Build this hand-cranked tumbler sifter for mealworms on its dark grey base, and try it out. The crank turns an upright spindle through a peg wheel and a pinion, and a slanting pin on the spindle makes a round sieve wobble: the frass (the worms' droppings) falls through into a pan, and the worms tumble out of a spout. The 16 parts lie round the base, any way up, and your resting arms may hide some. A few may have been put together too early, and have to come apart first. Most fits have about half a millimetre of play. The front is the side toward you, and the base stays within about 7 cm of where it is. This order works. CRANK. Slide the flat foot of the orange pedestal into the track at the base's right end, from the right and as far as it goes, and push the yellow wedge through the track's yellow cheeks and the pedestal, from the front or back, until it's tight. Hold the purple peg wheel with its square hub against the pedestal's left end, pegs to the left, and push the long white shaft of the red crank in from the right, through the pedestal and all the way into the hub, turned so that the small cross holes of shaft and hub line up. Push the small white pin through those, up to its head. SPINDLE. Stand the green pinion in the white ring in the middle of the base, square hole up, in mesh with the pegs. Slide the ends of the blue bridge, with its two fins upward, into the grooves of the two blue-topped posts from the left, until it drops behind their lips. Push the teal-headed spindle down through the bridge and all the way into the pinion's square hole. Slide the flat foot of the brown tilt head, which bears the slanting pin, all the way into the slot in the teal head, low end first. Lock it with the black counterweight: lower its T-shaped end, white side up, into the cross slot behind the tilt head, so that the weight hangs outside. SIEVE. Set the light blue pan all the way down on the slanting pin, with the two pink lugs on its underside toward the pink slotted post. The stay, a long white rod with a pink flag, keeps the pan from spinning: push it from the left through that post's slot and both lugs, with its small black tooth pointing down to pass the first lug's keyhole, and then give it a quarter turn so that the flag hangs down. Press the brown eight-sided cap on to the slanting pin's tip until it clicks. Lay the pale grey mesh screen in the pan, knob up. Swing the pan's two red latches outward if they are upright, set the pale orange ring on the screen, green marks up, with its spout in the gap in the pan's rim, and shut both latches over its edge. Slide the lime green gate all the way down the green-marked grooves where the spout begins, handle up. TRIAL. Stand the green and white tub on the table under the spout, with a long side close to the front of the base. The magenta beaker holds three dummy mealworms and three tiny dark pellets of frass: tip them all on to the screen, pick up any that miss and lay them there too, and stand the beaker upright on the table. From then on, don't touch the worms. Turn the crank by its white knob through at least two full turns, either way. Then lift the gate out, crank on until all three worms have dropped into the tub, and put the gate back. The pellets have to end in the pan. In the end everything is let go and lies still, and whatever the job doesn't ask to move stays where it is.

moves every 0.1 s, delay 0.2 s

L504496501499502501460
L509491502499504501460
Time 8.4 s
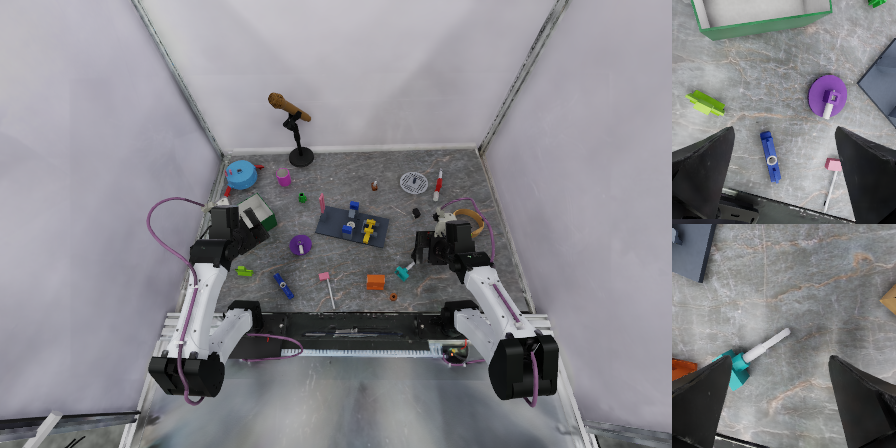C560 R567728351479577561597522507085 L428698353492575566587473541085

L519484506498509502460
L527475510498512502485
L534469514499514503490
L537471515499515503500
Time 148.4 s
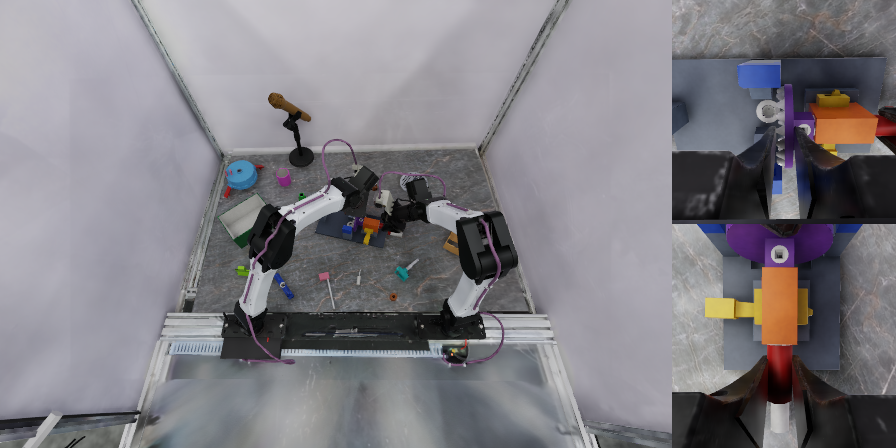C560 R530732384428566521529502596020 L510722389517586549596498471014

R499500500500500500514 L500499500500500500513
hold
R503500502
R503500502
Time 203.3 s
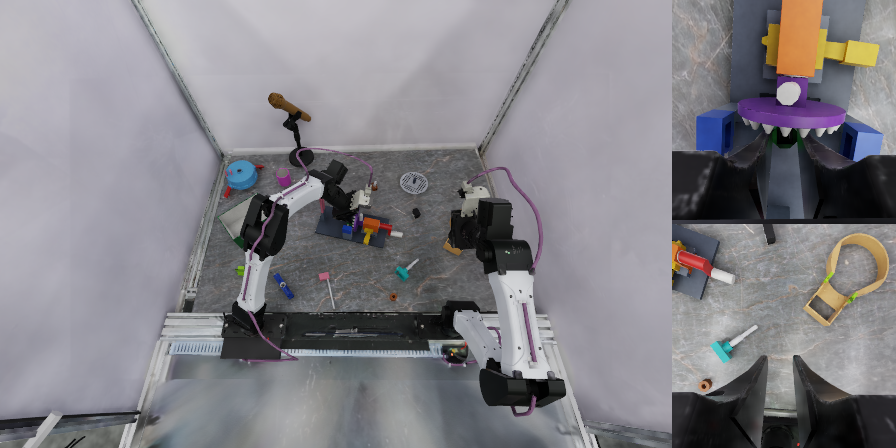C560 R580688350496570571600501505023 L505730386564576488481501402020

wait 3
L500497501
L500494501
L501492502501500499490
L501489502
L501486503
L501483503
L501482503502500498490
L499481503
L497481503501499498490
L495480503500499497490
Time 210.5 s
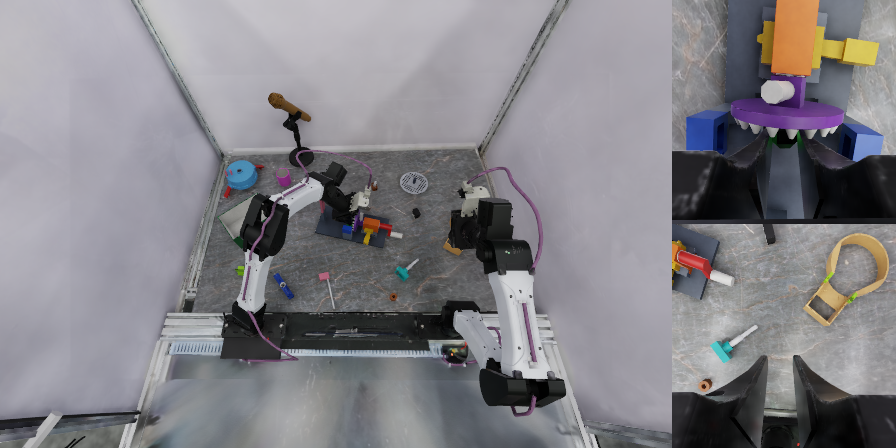C560 R580688350496570571600501505023 L504732385564576488481501402020

L500503501
L500503501
L500502501
L500502501
L500502501
L500497503501500500490
L500492505503499499490
L500492505
L500493505
L500495503502500500490
L500498501
L500499500501500501490
L500499500501500501514
L500499500501500501510
L500499500501500501509
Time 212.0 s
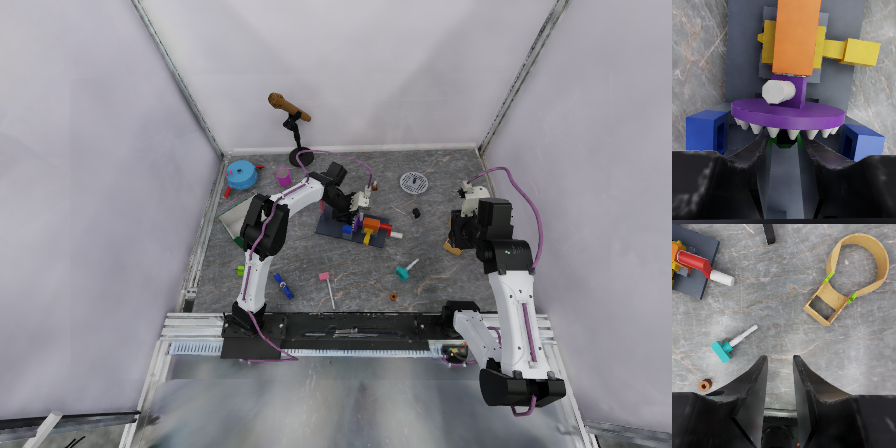C560 R580688350496570571600501505023 L504732385564576488481500402020

L500498500
L501495500
L501495500
L501495500
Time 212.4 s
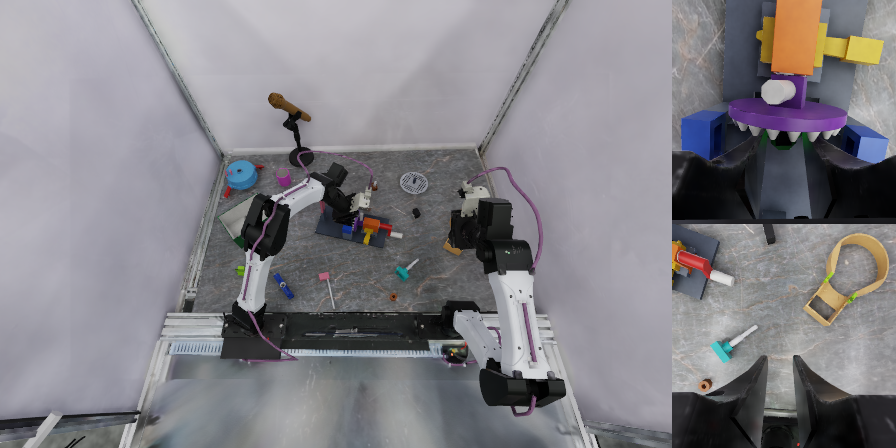C560 R580688350496570571600501505023 L504733385563577488481500402029

L500495500
L501495500
L501496500
L501496500
L501496500
L501496500
L501496500
L501496500
L501496500
L500496500
L500496500
L500496500
L500496500
L500497500
L500497500
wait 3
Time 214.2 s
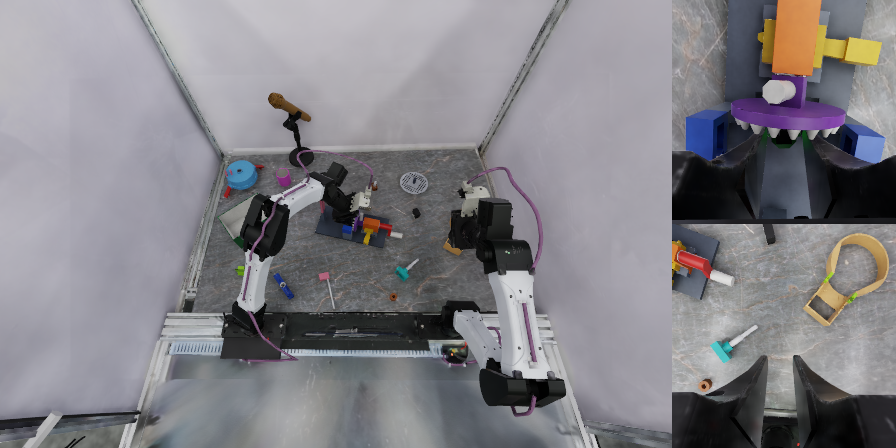C560 R580688350496570571600501505023 L504732385563577489481501402029

hold
L498489506502500498500
L497477511505501497500
L495469511505501496500
L494463510505502495500
L492456508504501496500
L491452505502501497500
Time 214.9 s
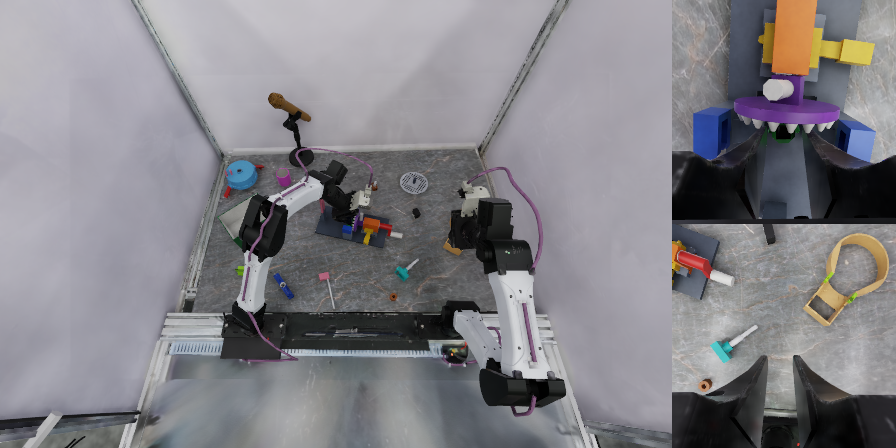C560 R580688350496570571600501505023 L504728385563577489481502402029

L493464504
R495507502498498500491 L494463500
R490514504496496500491 L492463497498500498500
R487518505495495501493 L491461496497499499500
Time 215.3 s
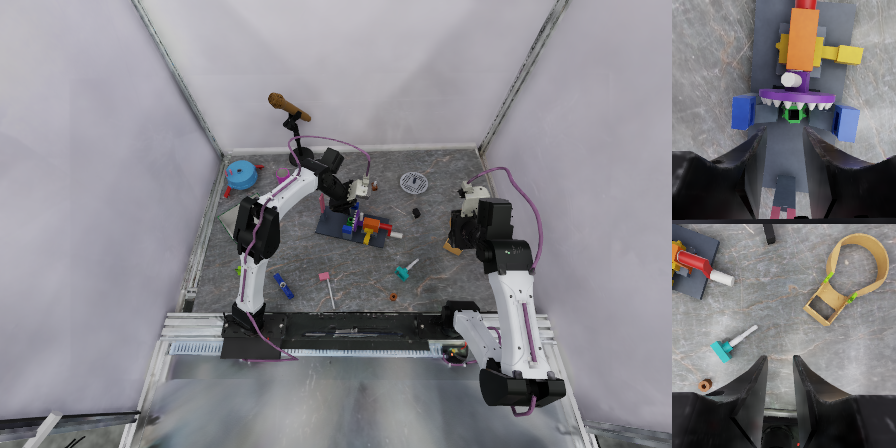C560 R580688350496570571600501505022 L503715387565575492481506402029

R480522505494493501500 L487455497498497498500
R476523504494492502500 L483452496498496498500
R471521504495491502500 L480453495498495498500
R466521503495491502500 L476455495498494498500
